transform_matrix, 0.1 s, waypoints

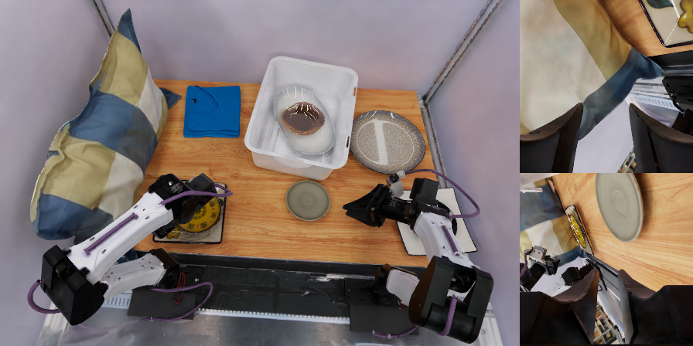R 213 -212 108, 44 74 -51, -28 -43 -86, 25. L 124 349 169, 27 59 -76, -55 -56 -63, 50. Camera -142 33 959, 47 2 -88, 6 -100 1
right matrix: 0.856 -0.278 0.436 0.213 -0.517 -0.429 0.741 -0.212 -0.019 -0.859 -0.511 0.108; gripper: 0.025
left matrix: 0.793 -0.545 0.270 0.124 -0.584 -0.557 0.590 0.349 -0.171 -0.626 -0.761 0.169; gripper: 0.050

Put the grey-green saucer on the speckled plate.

right matrix: 0.865 -0.249 0.435 0.214 -0.501 -0.408 0.763 -0.201 -0.012 -0.879 -0.477 0.071; gripper: 0.026
left matrix: 0.795 -0.544 0.268 0.124 -0.582 -0.561 0.589 0.348 -0.170 -0.624 -0.763 0.168
